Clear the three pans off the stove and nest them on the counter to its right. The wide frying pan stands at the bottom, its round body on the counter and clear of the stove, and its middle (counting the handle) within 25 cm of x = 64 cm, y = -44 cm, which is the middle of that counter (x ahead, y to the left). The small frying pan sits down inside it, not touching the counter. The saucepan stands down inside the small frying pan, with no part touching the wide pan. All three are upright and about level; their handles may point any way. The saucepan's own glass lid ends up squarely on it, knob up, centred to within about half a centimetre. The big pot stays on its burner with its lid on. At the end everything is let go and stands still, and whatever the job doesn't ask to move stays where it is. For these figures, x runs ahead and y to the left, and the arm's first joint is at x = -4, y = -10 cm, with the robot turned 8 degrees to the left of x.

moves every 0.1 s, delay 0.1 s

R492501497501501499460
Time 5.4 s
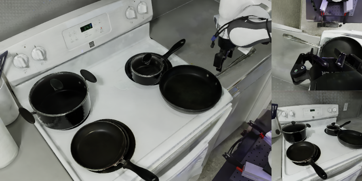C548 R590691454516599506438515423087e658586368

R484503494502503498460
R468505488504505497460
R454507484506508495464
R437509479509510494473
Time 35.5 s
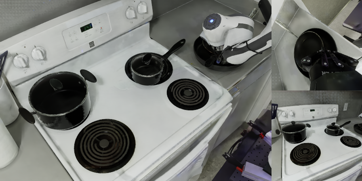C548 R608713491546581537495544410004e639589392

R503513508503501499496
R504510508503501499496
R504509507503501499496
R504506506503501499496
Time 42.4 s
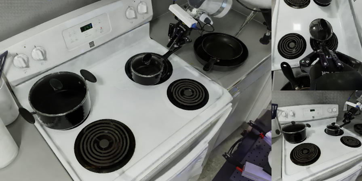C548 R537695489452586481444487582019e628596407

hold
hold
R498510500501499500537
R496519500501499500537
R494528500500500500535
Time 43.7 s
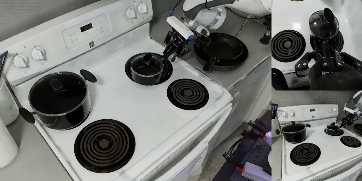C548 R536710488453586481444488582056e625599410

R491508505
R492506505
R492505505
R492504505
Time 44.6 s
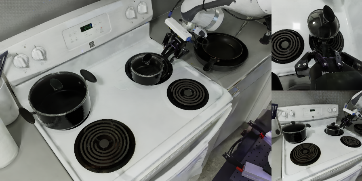C548 R533712489453586481443487581056e623600412

hold
R501499501
R502498500
R502499499
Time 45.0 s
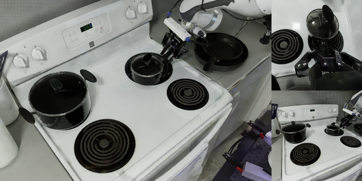C548 R533712489452586481443487581056e623601412

R502499499
R501499498
R501499498
R501499498
R501499498
R502499498
R502499498
R502499498
R501499498
R501499498
R501499498
R501499498500500500460
R501499498500500500460
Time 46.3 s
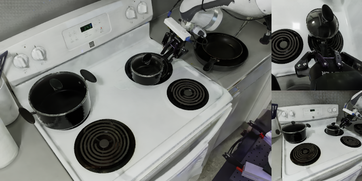C548 R533712489453586481444487581049e623601412

R501499498500500500460
R501499498500500500460
R501500498500500500466
R501500499500500500474
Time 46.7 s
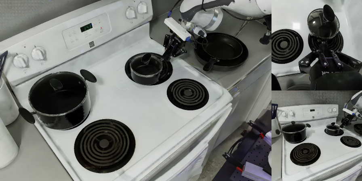C548 R533712489453586481443487581025e623601412

R501500500500500500475
R501500500500500500475
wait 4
R501494499
R502489497499500501490
R504481495
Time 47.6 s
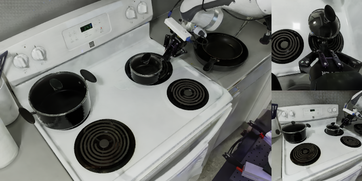C548 R534711489453586481443487581025e623600412

R505474494498500503490
R504472494498500503490
R504472494498500503490
R502478496498500503490
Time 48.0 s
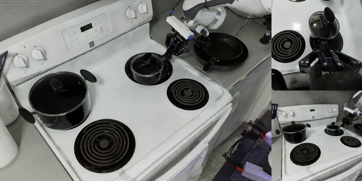C548 R536707487452585481443487581025e625598410

R499482497498500502490
R498485499
R497487500
R497488500
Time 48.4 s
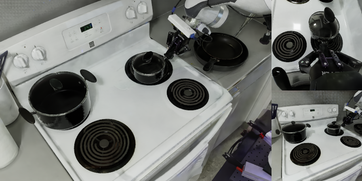C548 R536706486452585480443487581025e626597408

R497488500
R496488501
R496490502
R496493502
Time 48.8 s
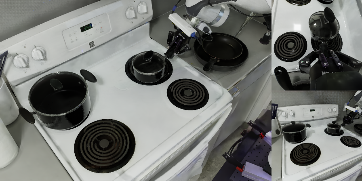C548 R536703486451585479443487581025e627597408

R496497502
R496501502
R497502501
R498503501
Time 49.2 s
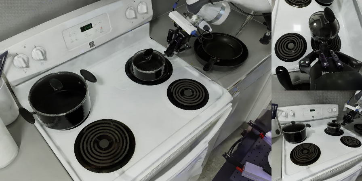C548 R536702486450584479443487581025e627597408

R498503502
R499503502
R499503503
R499503502
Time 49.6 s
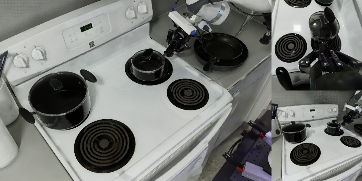C548 R535703486450584479444487582025e627597408

R499502502
hold
hold
hold
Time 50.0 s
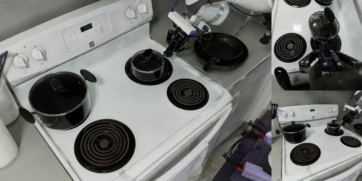C548 R535703487450584479444487582025e626597409

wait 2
R500501496500496500490
R499502493500492500490
R498503486500485501490
R498505482501478501490
R499507477501470500490
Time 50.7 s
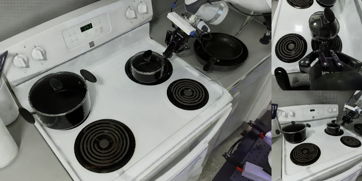C548 R534703483452583473437488576025e626598409

R499508474501464500490
R498507472501460500490
R498506472500458501490
R499503473500456501490
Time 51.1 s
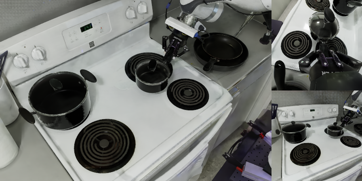C548 R533704473464583458414488550025e623601412

R501500473500456501490
R504495476500455501490
R506491477500455501490
R510483480500455501490
